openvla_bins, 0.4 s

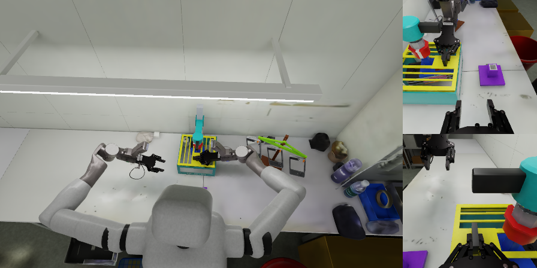R -22 139 1241, -94 13 31, 7 -82 56, 10. L -206 165 1139, 86 33 40, -4 81 -58, 45. Camera 1235, 1 -57 -82

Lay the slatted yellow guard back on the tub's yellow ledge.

128 127 129 128 128 128 0 128 127 128 128 128 128 165
